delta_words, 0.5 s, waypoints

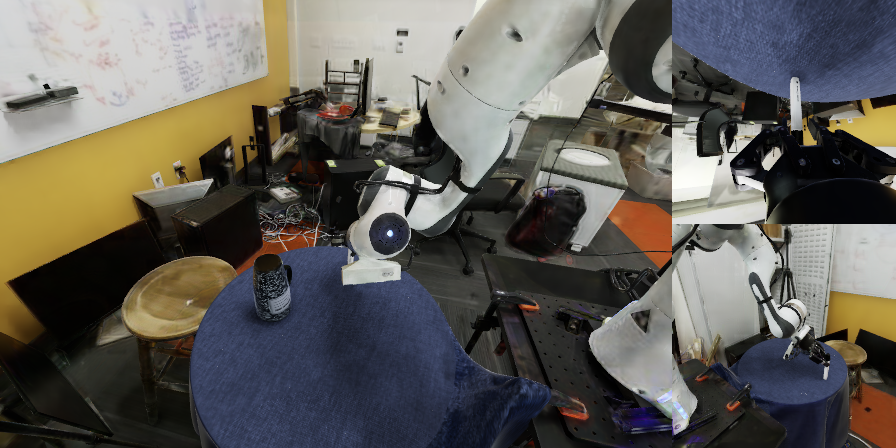R 61 503 638, -11 64 76, -99 0 -15, 43. Camera 602, 2 57 82, 100 -3 0

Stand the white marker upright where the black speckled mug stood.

R right 12 up 60 near 68 tipaway 0 open 39
